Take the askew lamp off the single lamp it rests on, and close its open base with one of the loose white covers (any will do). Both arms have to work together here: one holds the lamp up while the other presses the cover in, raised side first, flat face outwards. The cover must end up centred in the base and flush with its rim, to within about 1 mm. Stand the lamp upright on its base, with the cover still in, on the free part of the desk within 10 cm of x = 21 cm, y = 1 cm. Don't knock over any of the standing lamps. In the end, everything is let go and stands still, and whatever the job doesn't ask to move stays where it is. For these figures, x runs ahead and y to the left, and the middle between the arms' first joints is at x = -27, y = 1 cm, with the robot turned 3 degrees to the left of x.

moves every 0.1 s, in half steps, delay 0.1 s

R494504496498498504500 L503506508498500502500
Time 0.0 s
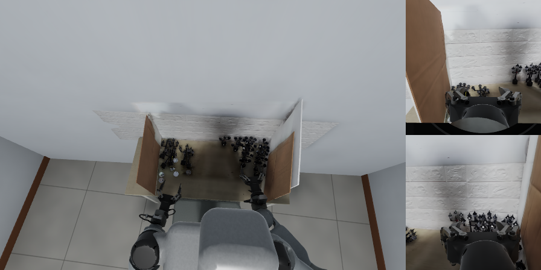C566 R566797335491526596600500510091e624753188 L460798309519529594598498480090e427746160

R487506491497496508500 L505512516
R475514480493494517492 L511524535494498506490e472546536
R464520472490490523492 L511538547491498509490e468564552
R449528461486486533486 L523546567491500511481
R443532454485484539489 L522560581489498515486
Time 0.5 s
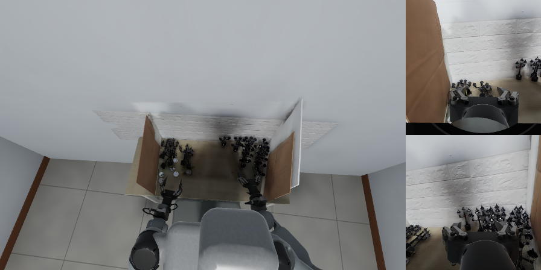C566 R559800331481529594598516515084e625751187 L462805317516536592598503482079e424756167

R436542446481482543484 L527566592487498515478
R434546444479480546489 L529568598485496515484e510606618
R434544444479480546484 L527570600485496517477e513596627
R434546444481482545488 L531570600485498517484
R436544446481482543484 L526568590487498515480
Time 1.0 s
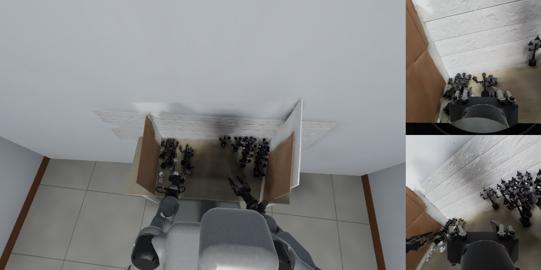C566 R539810316450529582576560525061e627748186 L467824342505551586597516484044e428782195

R438542452481484543489 L524562585487498513487
R449532463486488535488 L517554567489498513486e511532595
R460528471488490529493 L516540555493498511492e500522580
R473518482491492521493 L510530531494500506493
R483512491495496512500 L507518518
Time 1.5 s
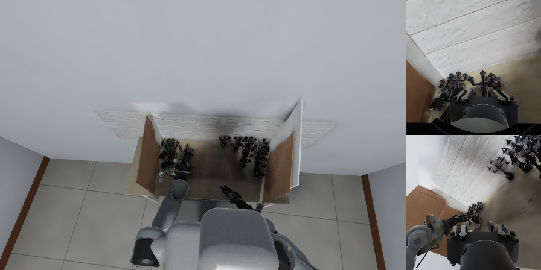C566 R527818306433522571552582523047e625752186 L471835358499558582596524484026e433791216

R490506497498498506500 L504508506
R494502498 L504504502e493500511
R498498502 Le491500509
hold
hold
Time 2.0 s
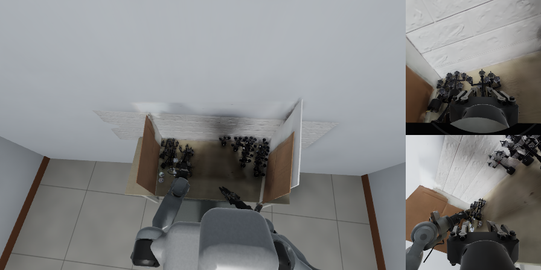C566 R526819306432521571550584523045e624753187 L472837358499558581596524484024e432792219

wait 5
L501504508
L499510516
L499516518500502500494
L501520514500502500494e480498525
L499518512500500502495e476496524
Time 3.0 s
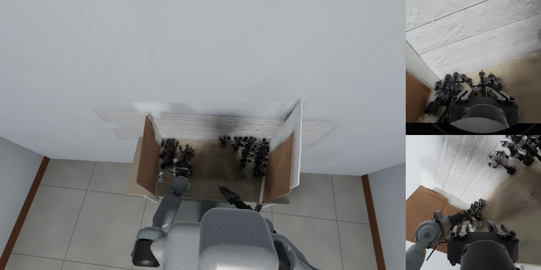C566 R526819306432521571549584523045e624753187 L472839362500558582596524484020e432792222

L499514512
L502514506
L500516502
L500516500e483496509
L500510500e479494512
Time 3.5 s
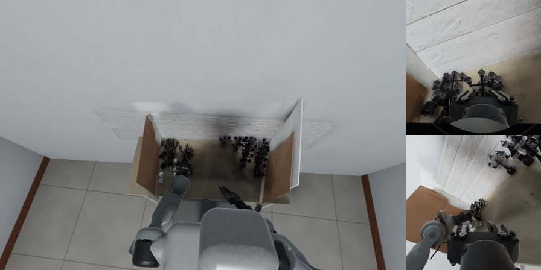C566 R526819306432521571549584523045e624753187 L472843363499558582596524484018e429792225

L500506500
L502504500
L500502500500502498481
L500502498500502500481
L498500498500500500490
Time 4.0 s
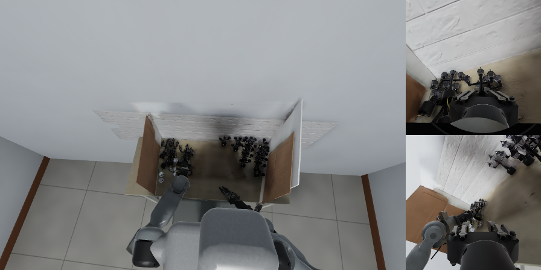C566 R526819306432521571549584523045e624753187 L472844363500558582596524483008e426791227

L500500498500500500494
L502502498500500500494
L500500500500500500494
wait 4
L500492498
L500484498
L504464494500502498494
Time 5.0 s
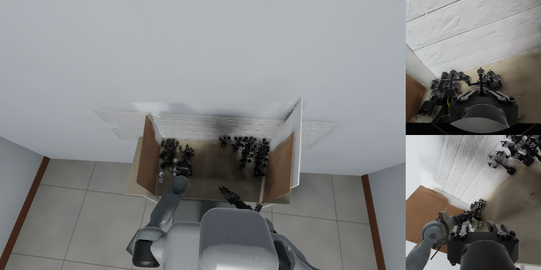C566 R526819306432521571549584523045e624753187 L472843363500558582595524483006e425790226

L509452487500502494494
L532442474501510484494e461484487
L551442462502518476494e449478482
L574448447504526470494
L596456435503530460494
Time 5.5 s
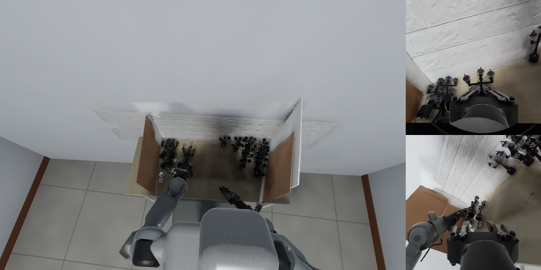C566 R526819306432521571549584523045e624753187 L480832356516557581596512473006e419787223

L597462429501530458494
L595464429501530458494e456472479
L599464429501532456494e463476487
L601468427501534458494
L601472427501532458494
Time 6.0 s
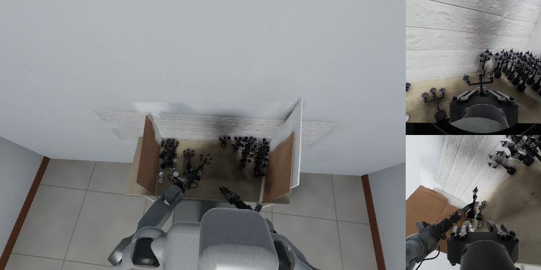C566 R526819306432521571549584523045e624753187 L509819336562538569579473445006e410782216

L597474427501532458494
L586480436499528462494
L574482447500524468494
L554488466500516478494
L535494478499510486494
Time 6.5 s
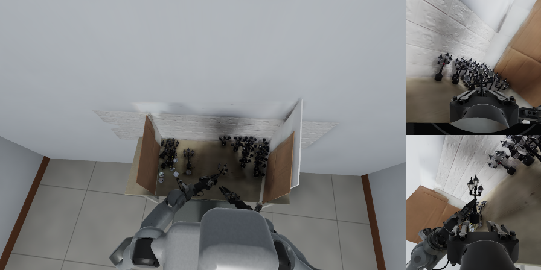C566 R526819306432521571549584523045e624753187 L530813321584514552552453429006e411783216

L515498491499506492494
L506498500
L500500504
hold
hold
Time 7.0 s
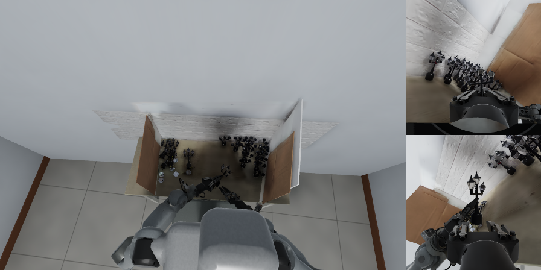C566 R526819306432521571549584523045e624754187 L532813320586511550548451428006e412784217

R494502506
R489504511
R478508524
R468510532
R472504530500502502495
R482502523500502502495
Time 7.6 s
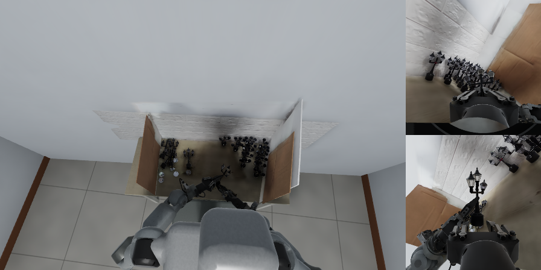C566 R520820311432520571549584523044e620759189 L532813320586511550548451427006e413784217

R493504511500502500460
R498502506500502498460
R500500500500500500467
R500500500500500500467
R500500500500500500467
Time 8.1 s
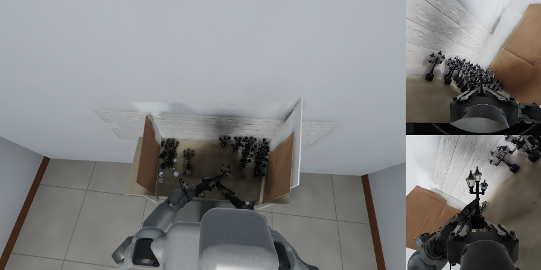C566 R519820312433521571549584522033e619762189 L532813320586511550548451427006e413784218

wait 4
L500500500500500502514
L500500500500500502512
L500500498500500500510
hold
hold
hold
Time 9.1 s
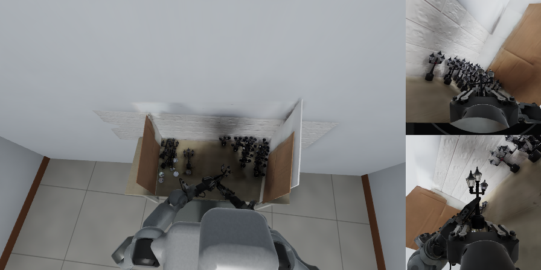C566 R519820312433521571549584522033e619762189 L532813320586511550549451427017e411783216

hold
L488498497500498500500
L476494496
L444496500498488506507
L420496506499480508507
L398506509497470512509
L383516520495462516506
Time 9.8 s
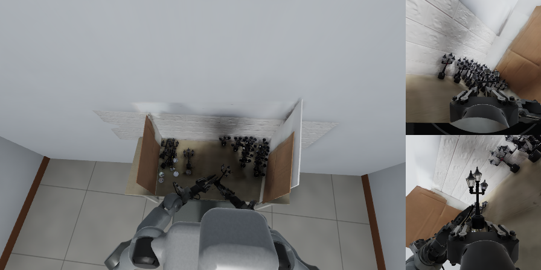C566 R519820312433521571549584522033e619762189 L516814320577518561561453436024e407777209

L377522523495458518507
L376524527495456520505
L376528527493456521507
L378526529495456520505e530488444
L389528524495454520506e548502446
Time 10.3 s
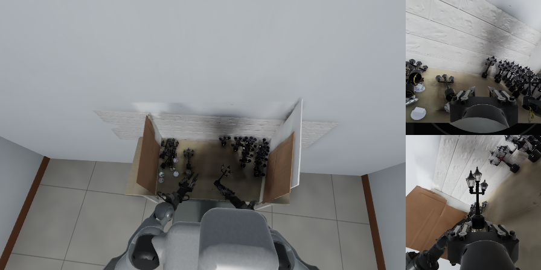C566 R519820312433521571549584522033e619762189 L488821326548532582586463464033e406770196

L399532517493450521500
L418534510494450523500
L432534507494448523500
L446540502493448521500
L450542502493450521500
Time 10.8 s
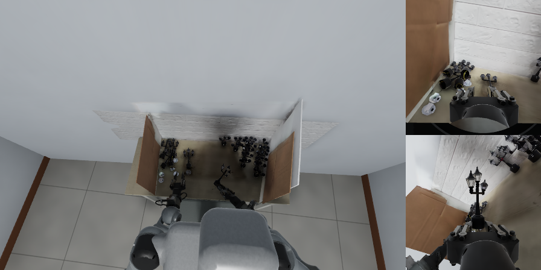C566 R519820312433521571549584522033e619762189 L463831330494542591598484514037e424776188

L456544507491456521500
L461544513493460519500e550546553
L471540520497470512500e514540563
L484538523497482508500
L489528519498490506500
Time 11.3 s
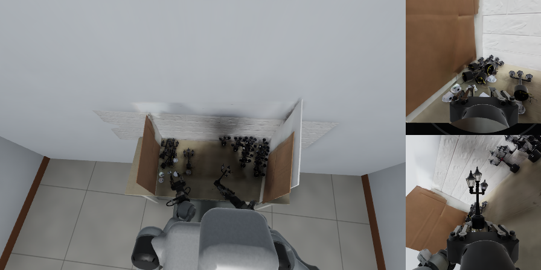C566 R519820312433521571549584522033e619762189 L453841333460543581590499544037e437785195

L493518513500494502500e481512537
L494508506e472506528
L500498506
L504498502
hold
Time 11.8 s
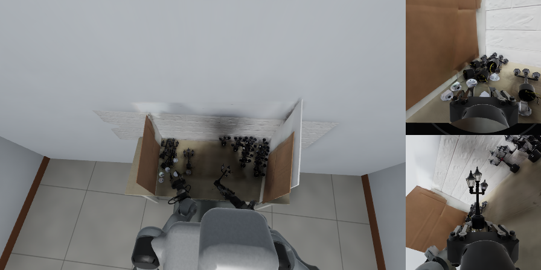C566 R519820312433521571549584522033e619762189 L452843335458543580588500547037e436787200

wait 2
L496492502496500498507
L494486504492500497507
L477480510485498493506e465498518
L465484511479498489500e454498527
L473480516487500493500
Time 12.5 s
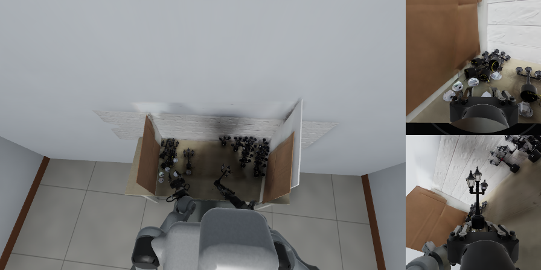C566 R519820312433521571549584522033e619762189 L450843334460552575588501547044e433787202

L479488512492500495500
L476502508487500493500
L473500510490498495500e475500520
L477496510492498497500e473500522
L488498505
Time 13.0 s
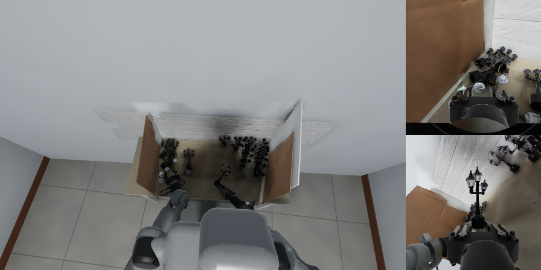C566 R519820312433521571549584522033e619762189 L445842337463563568588501547044e428787206

L492500507
L492508505498500498500
L490512505
L490510503e485498509
L494510502e483498509
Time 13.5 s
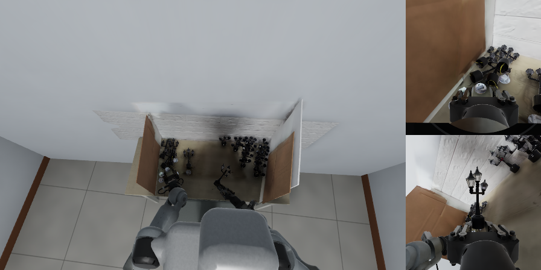C566 R519820312433521571549584522033e619762189 L443844337464564567588500547044e426787208

L498504502
hold
hold
hold
L498500500500500500493
L500500500500500500493
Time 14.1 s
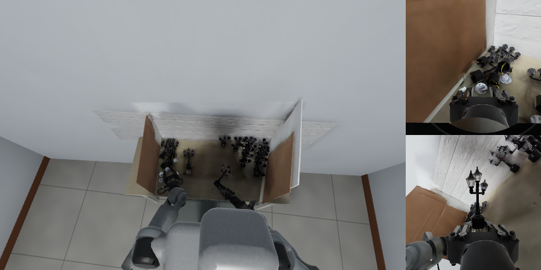C566 R519820312433521571549584522033e619762189 L443844338464564567588500547044e424787209

L500500500500500500486
L500500500500500500486
L500500500500500500486
L500500500500500500487
L500500500500500500488
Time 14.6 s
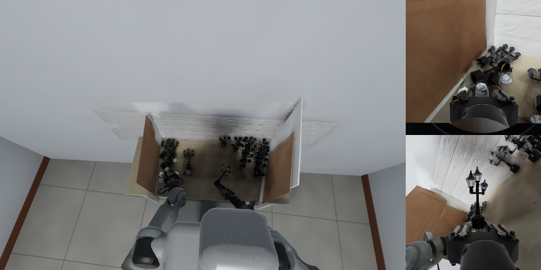C566 R519820312433521571549584522033e619762189 L443844338464564567588501547029e424787209

L500500500500500500493
L500500500500500500493
L500500500500500500493
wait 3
R500498500496500504490 L500492498
R500496500493502511490 L502484496502502500490
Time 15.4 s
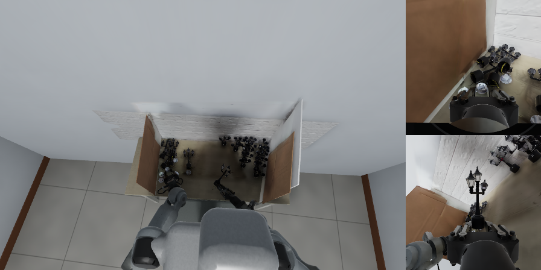C566 R519820312433521571548585521033e618762189 L443844338463564567588501547029e423786208

R502490502483504521490 L509468491506508498490
R500490500474506532490 L515456485508512495490
R502484500469508538490 L531440480516520493490
R502484498465508545490 L544432475524528492490
R502482500463510547490 L560434466531538490490
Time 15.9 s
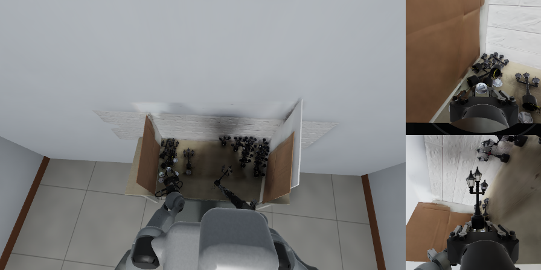C566 R519817312431517570521598498033e617762188 L449832334477557579594492534029e414779202

R504482500461510545490 L574438463533544488490
R502482500461508545490 L577446456531544490490
R502480500463508547490 L583448454531542490490
R502482500463510547490 L593454449529538490490e474460478
R502486498463510545490 L601460447527536490490e493478480
